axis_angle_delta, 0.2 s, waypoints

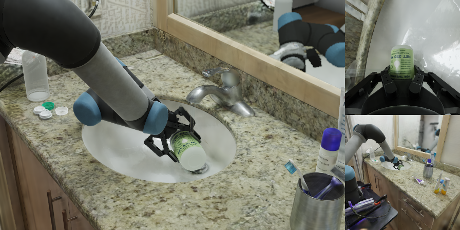R 695 174 -84, 33 -67 -67, -69 31 -66, 65. Camera -71 -594 632, 59 64 -49, 73 -68 0

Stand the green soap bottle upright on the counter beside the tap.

position: -5.9 1.9 3.4; rotation: -0.41 -0.76 -0.51 13.0; gripper: 2.5
